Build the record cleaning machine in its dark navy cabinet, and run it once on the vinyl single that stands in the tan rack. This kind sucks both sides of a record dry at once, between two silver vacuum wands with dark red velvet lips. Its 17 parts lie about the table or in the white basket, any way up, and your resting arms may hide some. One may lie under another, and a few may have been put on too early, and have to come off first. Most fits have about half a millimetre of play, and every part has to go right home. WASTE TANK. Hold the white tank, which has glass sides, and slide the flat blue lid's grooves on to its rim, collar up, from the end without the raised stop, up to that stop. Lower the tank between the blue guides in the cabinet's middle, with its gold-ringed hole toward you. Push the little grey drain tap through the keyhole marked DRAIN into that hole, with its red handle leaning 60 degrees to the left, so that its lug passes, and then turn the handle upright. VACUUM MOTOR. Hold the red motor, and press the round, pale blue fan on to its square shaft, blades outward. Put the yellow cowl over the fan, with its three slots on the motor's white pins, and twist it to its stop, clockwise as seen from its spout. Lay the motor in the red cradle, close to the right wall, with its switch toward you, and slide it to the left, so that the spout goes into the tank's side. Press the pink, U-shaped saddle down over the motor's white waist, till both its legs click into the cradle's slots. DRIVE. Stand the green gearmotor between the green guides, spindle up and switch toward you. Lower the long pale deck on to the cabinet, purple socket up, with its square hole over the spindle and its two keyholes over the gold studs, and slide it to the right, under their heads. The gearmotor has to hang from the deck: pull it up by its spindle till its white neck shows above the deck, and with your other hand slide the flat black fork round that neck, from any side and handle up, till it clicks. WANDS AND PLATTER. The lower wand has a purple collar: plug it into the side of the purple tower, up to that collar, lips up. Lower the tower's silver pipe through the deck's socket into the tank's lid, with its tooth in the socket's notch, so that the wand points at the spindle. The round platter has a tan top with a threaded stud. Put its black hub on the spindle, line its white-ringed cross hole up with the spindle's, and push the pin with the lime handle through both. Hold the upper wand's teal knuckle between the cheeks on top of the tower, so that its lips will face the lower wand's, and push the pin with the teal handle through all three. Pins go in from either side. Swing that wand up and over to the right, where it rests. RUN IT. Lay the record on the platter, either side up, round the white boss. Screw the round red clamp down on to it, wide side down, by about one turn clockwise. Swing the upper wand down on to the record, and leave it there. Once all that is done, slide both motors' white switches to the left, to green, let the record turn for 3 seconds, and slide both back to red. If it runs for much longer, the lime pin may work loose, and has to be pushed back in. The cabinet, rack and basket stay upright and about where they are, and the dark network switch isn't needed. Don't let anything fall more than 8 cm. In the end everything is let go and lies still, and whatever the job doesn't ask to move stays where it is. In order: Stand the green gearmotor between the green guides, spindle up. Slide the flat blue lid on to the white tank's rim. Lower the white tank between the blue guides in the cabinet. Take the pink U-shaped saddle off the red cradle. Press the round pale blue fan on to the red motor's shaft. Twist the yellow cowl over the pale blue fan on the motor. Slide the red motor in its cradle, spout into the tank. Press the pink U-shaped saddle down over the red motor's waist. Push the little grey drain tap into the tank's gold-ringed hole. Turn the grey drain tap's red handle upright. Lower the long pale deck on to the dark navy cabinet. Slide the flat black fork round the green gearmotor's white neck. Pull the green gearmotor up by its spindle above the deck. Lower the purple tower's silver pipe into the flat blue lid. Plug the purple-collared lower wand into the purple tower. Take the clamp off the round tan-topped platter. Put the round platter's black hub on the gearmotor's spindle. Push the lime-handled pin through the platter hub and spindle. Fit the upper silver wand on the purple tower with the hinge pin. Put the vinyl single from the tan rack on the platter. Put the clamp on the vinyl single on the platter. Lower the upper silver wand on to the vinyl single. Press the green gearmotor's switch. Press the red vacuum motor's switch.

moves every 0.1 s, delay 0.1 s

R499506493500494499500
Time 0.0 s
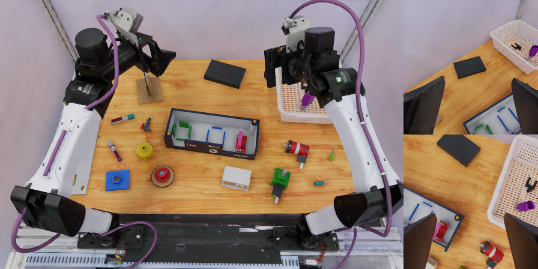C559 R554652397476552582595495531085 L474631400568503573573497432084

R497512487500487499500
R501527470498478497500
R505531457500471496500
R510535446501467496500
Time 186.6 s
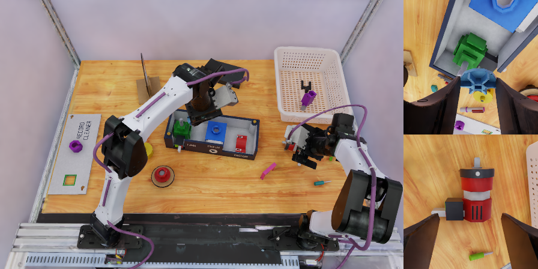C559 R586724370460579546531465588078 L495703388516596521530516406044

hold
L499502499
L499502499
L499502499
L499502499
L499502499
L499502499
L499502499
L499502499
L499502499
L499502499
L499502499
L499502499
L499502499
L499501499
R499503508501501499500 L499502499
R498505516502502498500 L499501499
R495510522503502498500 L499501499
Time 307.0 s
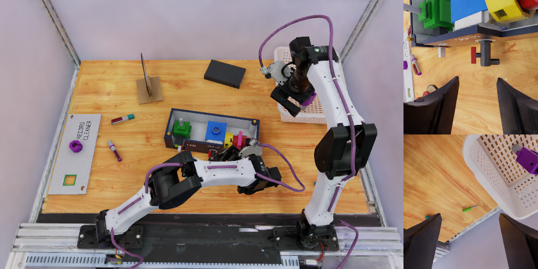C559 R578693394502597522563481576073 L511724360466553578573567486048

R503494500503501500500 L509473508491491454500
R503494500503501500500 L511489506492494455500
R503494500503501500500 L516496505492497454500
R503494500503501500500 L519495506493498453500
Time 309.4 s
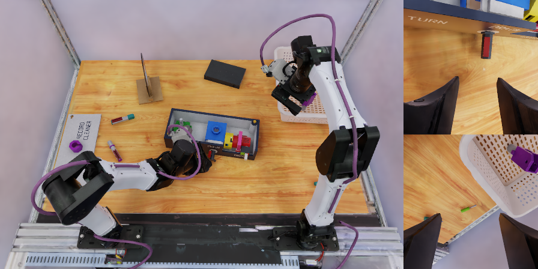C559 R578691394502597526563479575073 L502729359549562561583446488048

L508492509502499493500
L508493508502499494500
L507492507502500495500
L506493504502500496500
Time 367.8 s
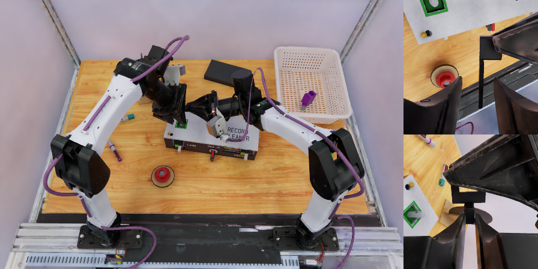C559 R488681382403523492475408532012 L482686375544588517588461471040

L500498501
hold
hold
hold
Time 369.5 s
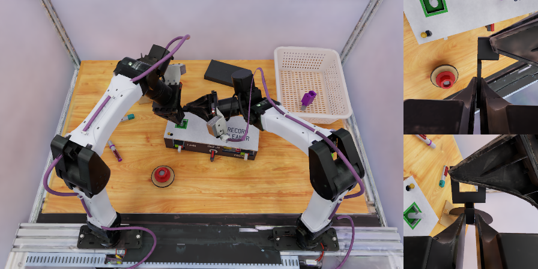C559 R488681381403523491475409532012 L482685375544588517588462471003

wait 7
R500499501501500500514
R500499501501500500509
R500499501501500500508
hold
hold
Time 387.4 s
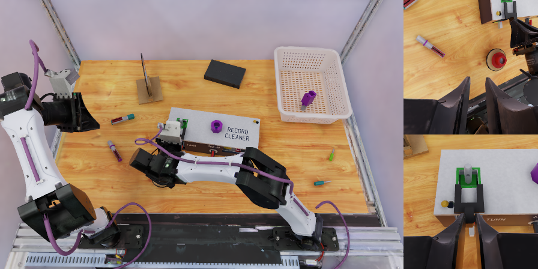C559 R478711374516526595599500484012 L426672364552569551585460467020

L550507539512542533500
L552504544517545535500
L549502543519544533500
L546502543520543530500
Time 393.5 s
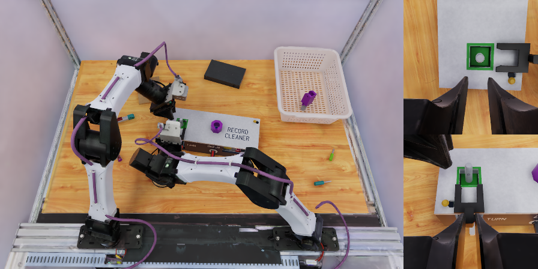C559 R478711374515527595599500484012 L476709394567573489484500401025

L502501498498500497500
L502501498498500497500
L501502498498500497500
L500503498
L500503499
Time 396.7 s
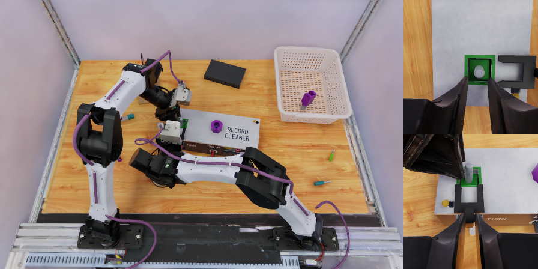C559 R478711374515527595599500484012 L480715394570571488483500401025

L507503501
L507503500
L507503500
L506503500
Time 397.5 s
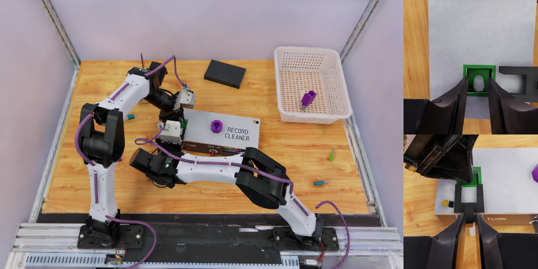C559 R478711374515527595599500484012 L483717393570570488484500401025

L502499500
hold
hold
hold
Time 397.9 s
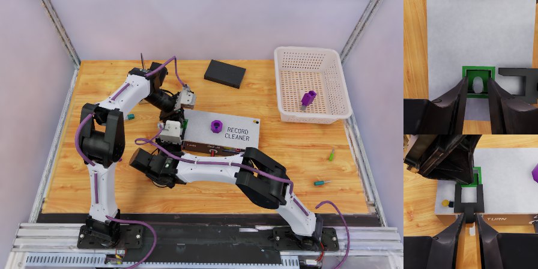C559 R478711374515527595599500484012 L484718393570570488484499401025

hold
hold
L498500501
L498500501
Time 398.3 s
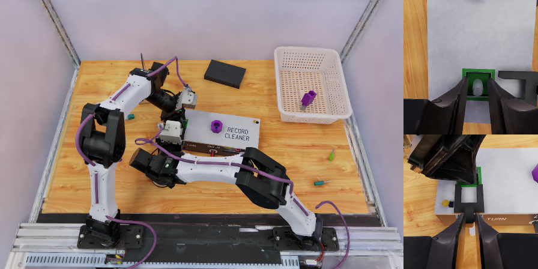C559 R478711374515527595599500484012 L484718393570570488484499401025

hold
hold
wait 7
L499499500500500501474
L499499500500500500474
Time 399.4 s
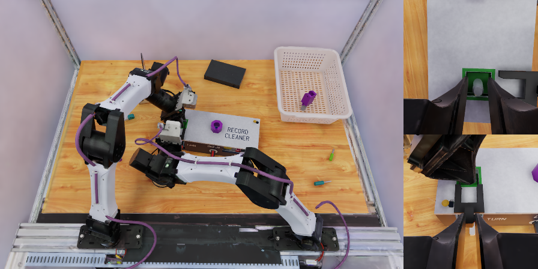C559 R478711374515527595599500484012 L484718393569571489485499401021

L501498500500500499483
L501498501500500499488
L502498500500501499488
L502498500500501499488
L502498500
L502498500
L502498500
L501498501
L501498501
L501498501
L502498500
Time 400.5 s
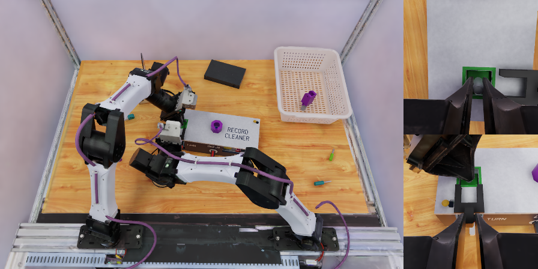C559 R478711374515527595599500484012 L484718393569572489485499401012

L502498501
L502499501
hold
hold
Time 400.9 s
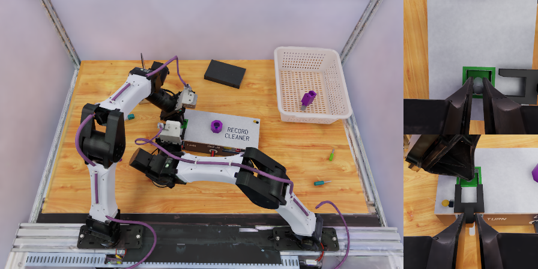C559 R478711374515527595599500484012 L484717393569572489484499401012

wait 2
L500497499499500500490
L499494498
L500493499
L500494499
L500494500
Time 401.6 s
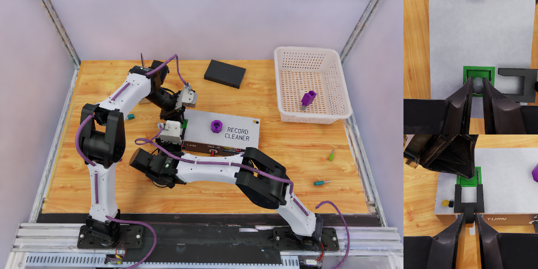C559 R478711374515527595599500484012 L484716393569572488484499401012

L500495500
L500497500
hold
hold
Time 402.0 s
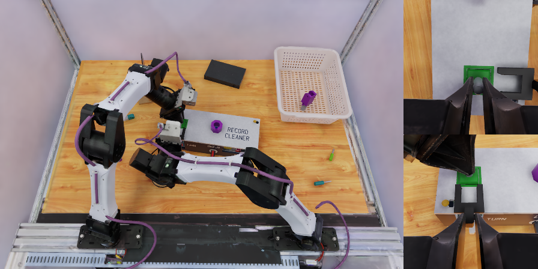C559 R478711374515527595599500484012 L484714393569572488484499401012

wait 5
L501498500
L500495500
L500493500
L500494500
L500496499
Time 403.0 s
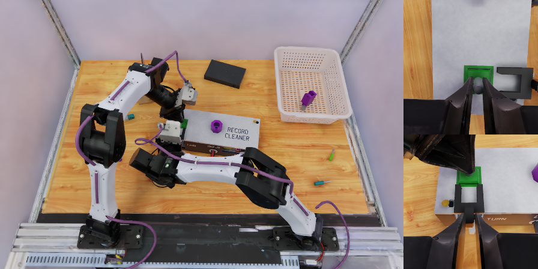C559 R478711374515527595599500484012 L484713393569572488484498401012

L501498499
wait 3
R500502502
R500504503
R501506504
R502509504
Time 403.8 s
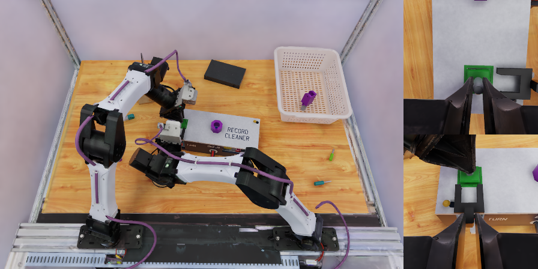C559 R477711375515527595599501484012 L484713393568572488484498401012

R503510504
R503508503
R502506503
R502505502
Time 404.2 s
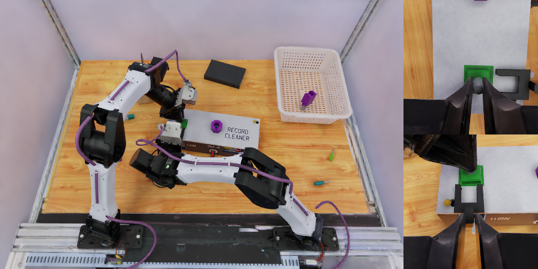C559 R477712375515526595599503484012 L484713393568572488484498401012

R503505502
R503505502
R503505502
R502504501
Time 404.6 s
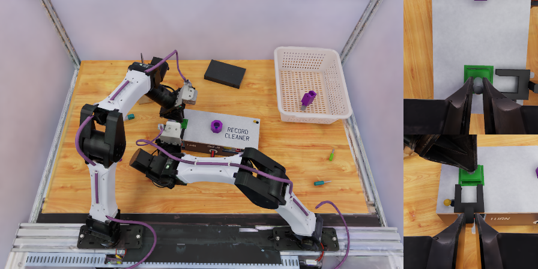C559 R477712375515526595599502484012 L484713393568572488484498401012

R502503501
R501501502
hold
hold
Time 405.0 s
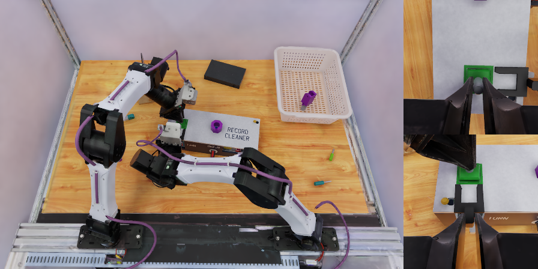C559 R478713375515527595599500485012 L484713393568572488484498401012

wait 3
L500498500
L500498500
L500498501
hold
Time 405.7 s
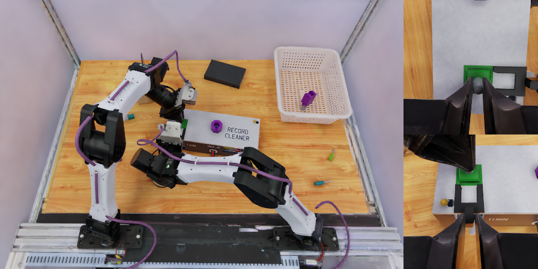C559 R478713375515527595599500484012 L484713393569572488484498401012

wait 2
R499499502
R500499505
R500499506
R501500507
R502500506
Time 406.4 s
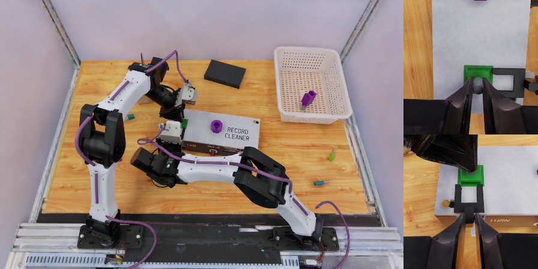C559 R477713376514527595599501485012 L484713393569572488484498401012

R503500505500501499490
R503501505
R503501504
R503501503
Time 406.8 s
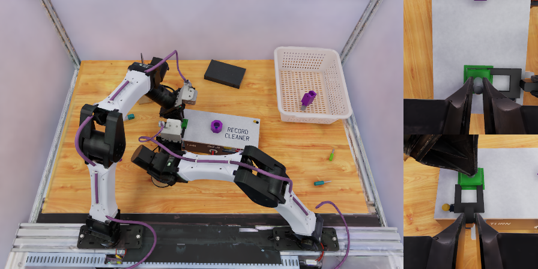C559 R478713377515527595599501485012 L484713393569572488484498401012

R502500502
R501500502
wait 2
R502500501501502501490
R503501502
R503500504500502502490
R503500505500502503490
R502499505499501503490
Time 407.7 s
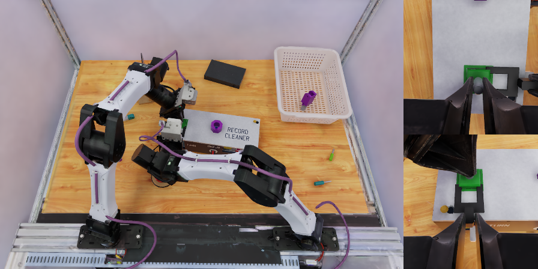C559 R478713378515527595599500484012 L484713393569572488484498401012

R502498505
R501498503499499501490
R501498502
R502498501500498499490
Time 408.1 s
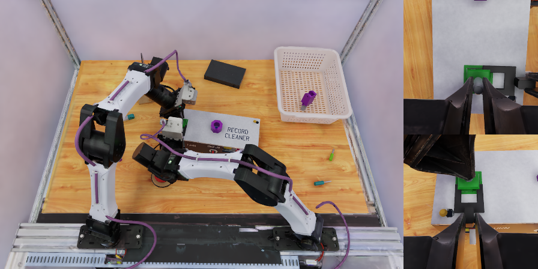C559 R478713379516527595599501483012 L484713393569572488484498401012

R503498500500498497490
R503498500501499497490
R503498498500499497490
R502499498
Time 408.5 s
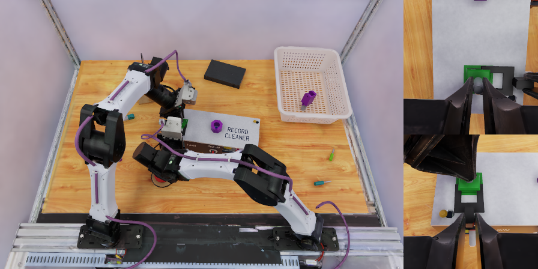C559 R478713379515526595599499484012 L484713393569572488484498401012

R502500498501501498490
R502501500500502499490
R502501502500502500490
R502501502500502501490
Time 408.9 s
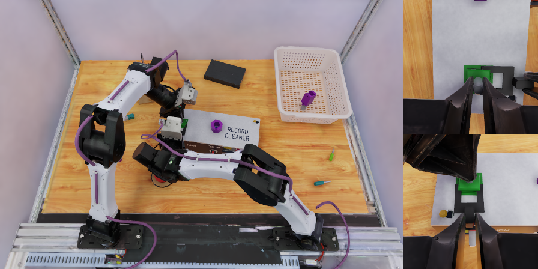C559 R478713379515526595599498485012 L484713393569572488484498401012

R501501503499502502490
R502500503
R502499503500500502490
R502500502
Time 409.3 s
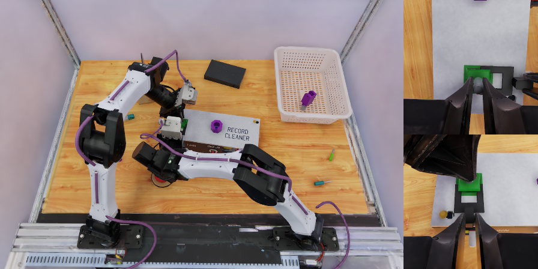C559 R478713380516526595599499484012 L484713393569572488484498401012

R502500502
R501500502
R501500501
R500500500500500500490
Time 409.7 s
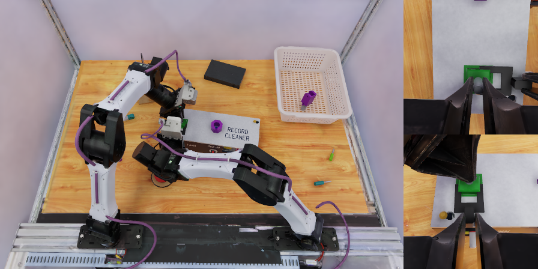C559 R478713380516526595599499484012 L484713393569572488484498401012

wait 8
R500500501
hold
hold
hold
R501500506
R501500507
R501500508
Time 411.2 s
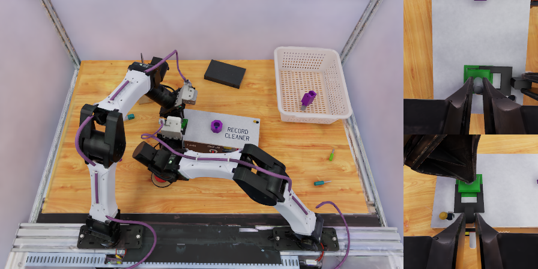C559 R478713380516526595599499484012 L484713393569572488484498401012

R502500508499501501490
R502500508499501502490
R502500509498502503490
R502500509498502503490
R502500509498502503490
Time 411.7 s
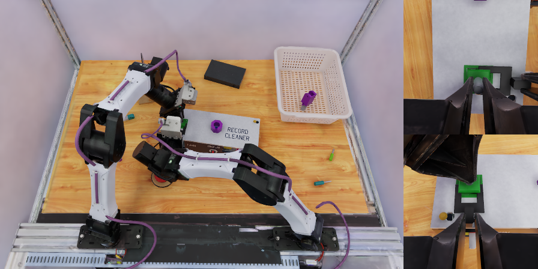C559 R478713381516526595599499484012 L484713393568572488484498401012

R502500507
R501501503
R501501503
R501501504
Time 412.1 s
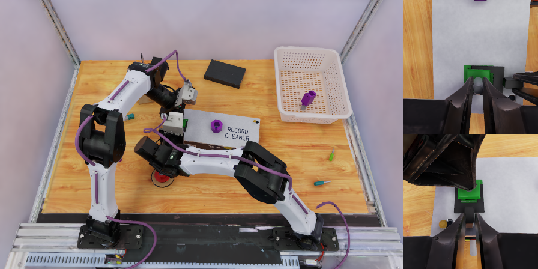C559 R479713383516528595599501483012 L484713393568572488484498401012

R501501506
R501501507
R501501508501501500490
R501501508
R501501508
R501501507
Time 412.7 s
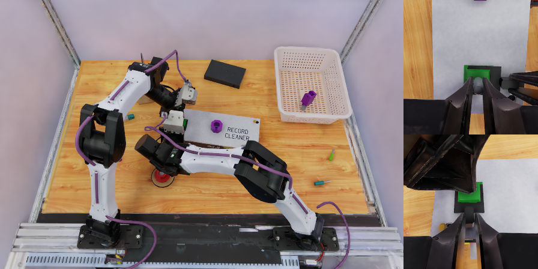C559 R479713384516528595599501483012 L484713393568572488484498401012

R501501507
R501501507
R501501506
R501501506
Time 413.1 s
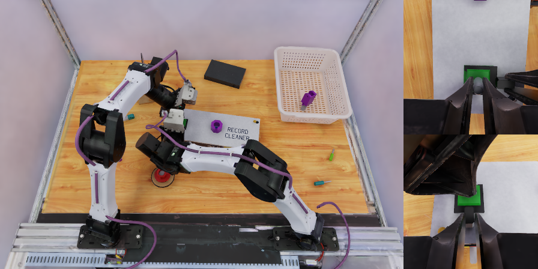C559 R479713385516528595599500484012 L484713393568572488484498401012

R501501507
R501501508
R500500500500500500490
hold
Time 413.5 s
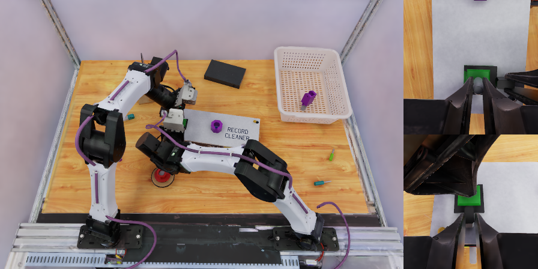C559 R479713385516528595599500484012 L484713393568572488484498401012

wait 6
R500500500500500500516 L500500499501500499516
R500500500500500500516 L500500499500500500516
R500500497500500500515 L499499497500500500515
R499500493 L494502496
